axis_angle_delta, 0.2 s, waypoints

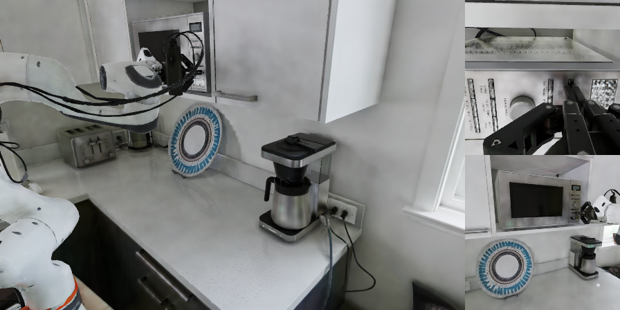R 606 11 599, 99 -11 -1, -1 0 -100, 0. Camera -168 -722 684, 75 56 -36, 60 -80 -1

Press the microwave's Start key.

position: -3.1 0.1 -0.3; rotation: 0.31 0.29 -0.91 0.6; gripper: 4.0
